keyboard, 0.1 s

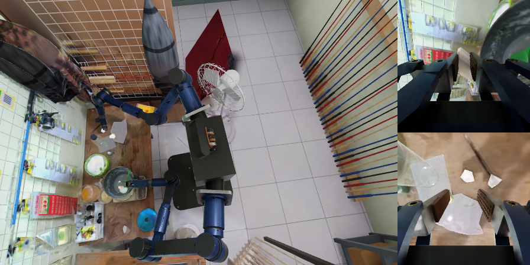R -686 1427 572, -24 97 -9, -23 4 97, 48. L -459 1259 137, -98 18 -2, 17 96 21, 17. Camera 1516, 0 94 34, 100 0 0

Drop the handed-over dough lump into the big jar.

R> a11 f7 w1 i1 e6 l1 L> a3 f1 s30 i1 q5 j1 x1
